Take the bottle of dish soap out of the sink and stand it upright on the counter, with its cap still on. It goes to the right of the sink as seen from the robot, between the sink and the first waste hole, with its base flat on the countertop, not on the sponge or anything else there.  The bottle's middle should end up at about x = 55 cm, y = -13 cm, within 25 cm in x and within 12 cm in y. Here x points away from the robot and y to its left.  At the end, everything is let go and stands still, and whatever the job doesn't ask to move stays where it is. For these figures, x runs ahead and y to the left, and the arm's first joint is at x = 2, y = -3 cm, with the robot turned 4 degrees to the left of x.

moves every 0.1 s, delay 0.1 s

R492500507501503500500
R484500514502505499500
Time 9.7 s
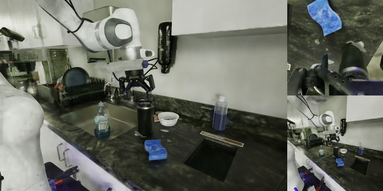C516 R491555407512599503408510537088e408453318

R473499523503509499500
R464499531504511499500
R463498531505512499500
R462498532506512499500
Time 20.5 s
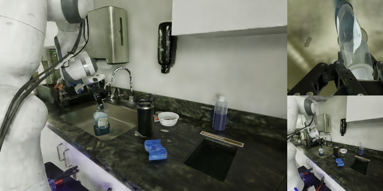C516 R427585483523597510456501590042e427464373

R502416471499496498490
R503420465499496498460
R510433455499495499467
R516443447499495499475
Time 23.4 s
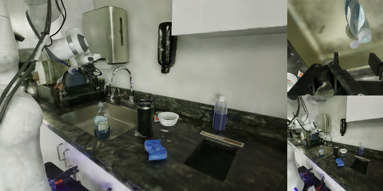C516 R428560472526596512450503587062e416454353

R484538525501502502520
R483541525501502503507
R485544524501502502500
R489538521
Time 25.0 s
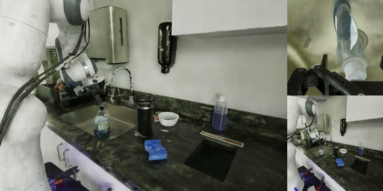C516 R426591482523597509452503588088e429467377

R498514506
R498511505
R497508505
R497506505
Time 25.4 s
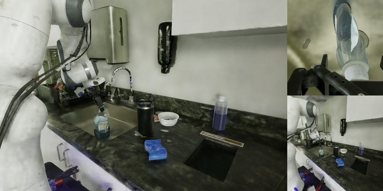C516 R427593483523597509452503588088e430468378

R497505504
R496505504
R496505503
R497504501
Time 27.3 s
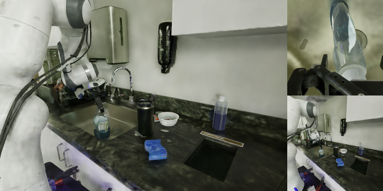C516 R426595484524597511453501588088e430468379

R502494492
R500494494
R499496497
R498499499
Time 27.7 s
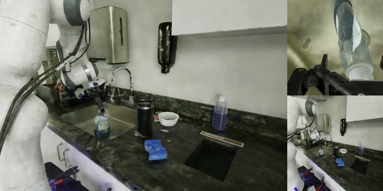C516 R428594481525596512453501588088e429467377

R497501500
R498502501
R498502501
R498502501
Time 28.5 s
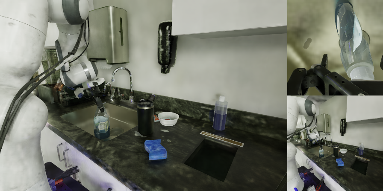C516 R427593481524596511452502588088e429466376

R499502502
R499504503499500501460
R499506504499500501460
R499506505499500501460
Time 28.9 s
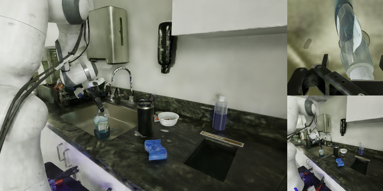C516 R427593481524596511452502588077e429466376

R500505505500500500460
R500504505500500500460
R500504505500500500460
R500504504500500500460
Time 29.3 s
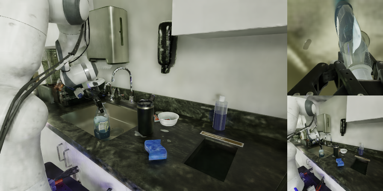C516 R427594481524597511452502588042e429466377

R500504504500500500460
R500500504500500500460
R500495503
R501489502
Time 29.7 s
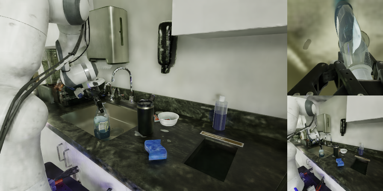C516 R427594481523597511452501588042e429466377

R501482500
R501482500
R502483499
R503484498
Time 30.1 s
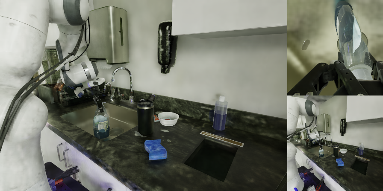C516 R426593482522597511452501588042e429467377

R503485497
R503485497
R504485497
R504486496
R504488496
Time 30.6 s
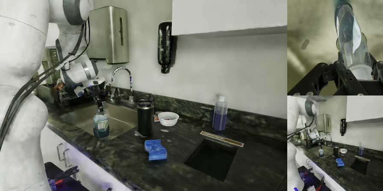C516 R426592482522597511452501588042e429466376

R503492496
R501497496
R500501496
R499504496
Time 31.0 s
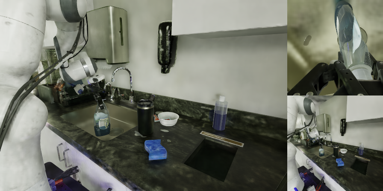C516 R427588482524596511452501588042e428465375

R499504497
R500502499
hold
hold
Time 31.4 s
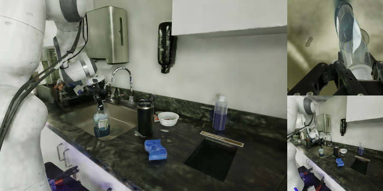C516 R427589481524597510452502588042e428465375

R500500502
R500500502
R500500502
R500500502
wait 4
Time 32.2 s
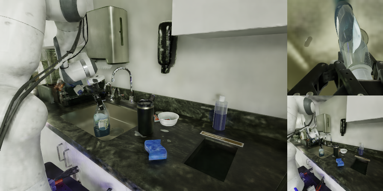C516 R427589481523597511452502588042e428465374

hold
R500489497
R500478494
R500457488500498499490
R501441482500497498490
R502428474499496497490
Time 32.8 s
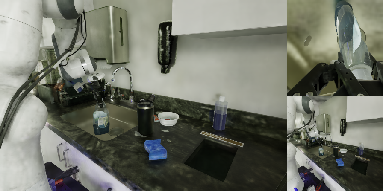C516 R427583481522597512452499588042e426462371

R504423468499496497490
R509426459498496496490
R515432452499496496490
R520450448498496496490
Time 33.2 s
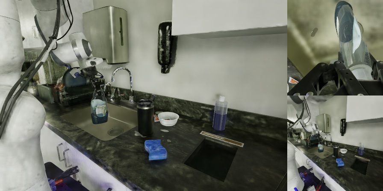C516 R428561475521597514449499586042e417455355

R523465448499496496490
R525476449499496497490
R519486462498497498490
R520491464499497498490
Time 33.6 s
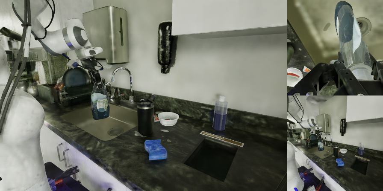C516 R434550462524596515446500584042e407452338

R520495464499497499490
R522496461499496499490
R517496469500496499490
R517495469501496499490
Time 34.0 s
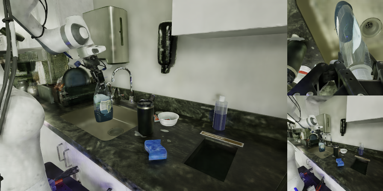C516 R441549451524596514445502584042e402452329

R516496467502496499490
R519496463502495499490
R514496470501496499490
R516497469501496499490
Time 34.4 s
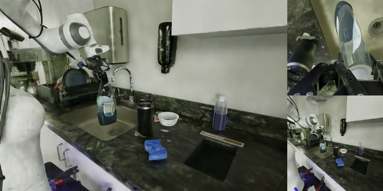C516 R448549441525596515443502582042e399454321

R517497469501495500490
R520498466502495500490
R516498474502495500490
R517499473502496499490
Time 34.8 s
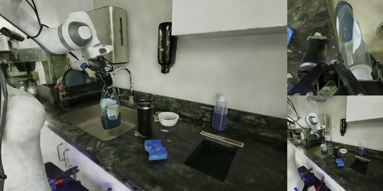C516 R455549431525596516441502581042e396456314

R518500472501495499490
R519500472501495499490
R524501469501496499490
R528501468501496499490
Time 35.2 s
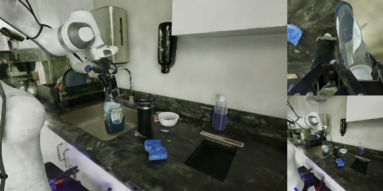C516 R461551422524596517439501579042e394458308

R527501470501496498490
R528501471500496497490
R527500475500497496490
R525499478500497496490
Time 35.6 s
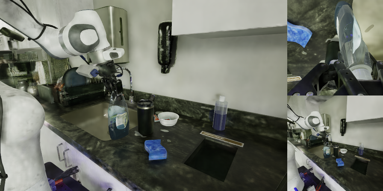C516 R468553414522596520438498578042e393460303

R524499481499497496490
R521498484499497496490
R519497487498497496490
R516496489498497495490
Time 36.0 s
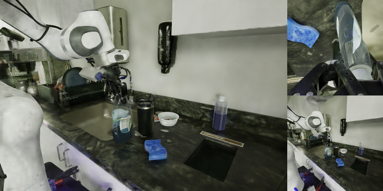C516 R472555408521595521437497578042e392461301

R515495490498498495490
R515495490498498495490
R515495490498498495490
R516496490498497496490
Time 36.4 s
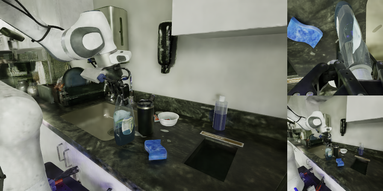C516 R475556406522595521437497577042e392461301

R514495491498497496490
R512495493498498496490
R510494495498498496490
R509494496498498495490
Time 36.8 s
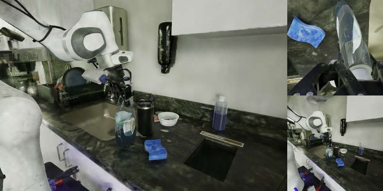C516 R476556405521595521436497577042e392461301

R508494497498498495490
R508494497498498495490
R507494497499499497490
R505495498
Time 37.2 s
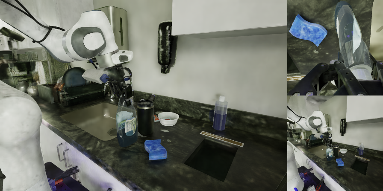C516 R477555404523595520435500576042e392461301

R503497499
R501498500
hold
hold
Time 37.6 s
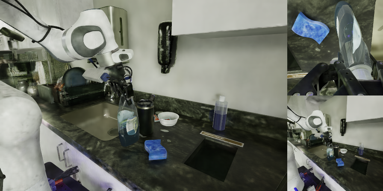C516 R478554404525595521435501576042e391461300

hold
R500504500
R500507500
R500510500
R500513500
R500515501
R501516502
R502514502
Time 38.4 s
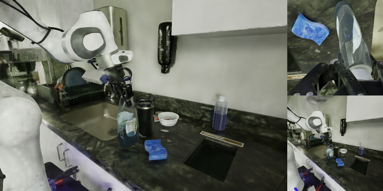C516 R478556403525595520435501576042e391461300

R502511502
R503509503
R503508503
R503508503
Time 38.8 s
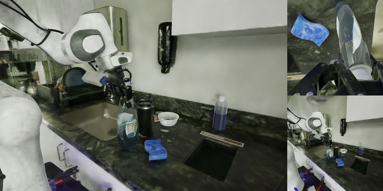C516 R478557403525595521435501576042e391461300

R503508503
R502508503
R502508502
R501508501
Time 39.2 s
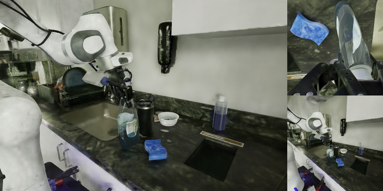C516 R478557404525594522435500576042e392461301

R500508500
R499508499
R498508498
R498508498
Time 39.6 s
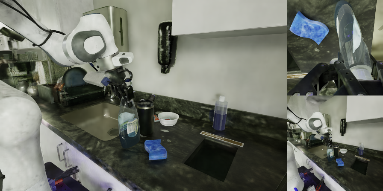C516 R479557404526594522435500576042e392461302

R498508498
R498508498
R498508498498500501540
R498508498498500501540
R498508498498500501540
R498506499498500501537
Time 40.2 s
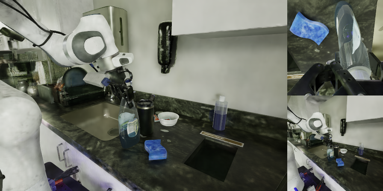C516 R479558404525595521435501576058e393460302

R499500500500500500524
R500495501501500499510
R500493500
R499494500
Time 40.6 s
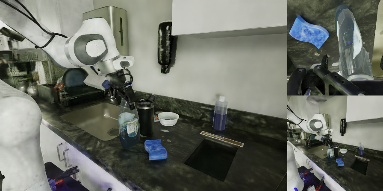C516 R479561404524595519435501576088e394459304

R499494500
R499494500
R499495500
R498496499
R498497498
R495488496
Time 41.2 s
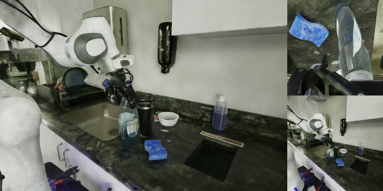C516 R479559404525595520435501576088e393460303

R492481494
R488467490
R485454488
R482447488
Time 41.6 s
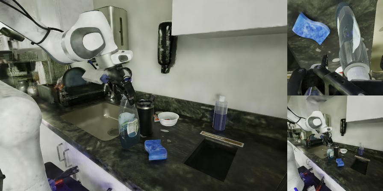C516 R478554403526595520435502576088e390462299

R480444489
R480454492
R481464495501499503500
R484481500501499504500
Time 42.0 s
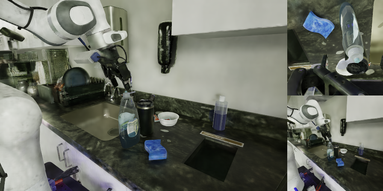C516 R475538398529594519436504577088e384470291

R487493503500498505500
R489501506500498505500
R490503507500498505500
R490503507500498505500
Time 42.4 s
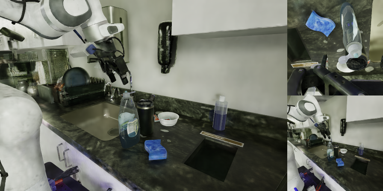C516 R474534397529594519436504577088e382472288

R490503507500498505500
R491503507500498505500
R494501506500499504500
R498501504
R501501503
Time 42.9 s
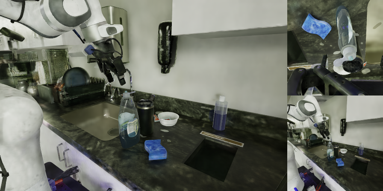C516 R471534398526594520436501576088e383472288

R503502502
R503502501
R502501501
R502500500
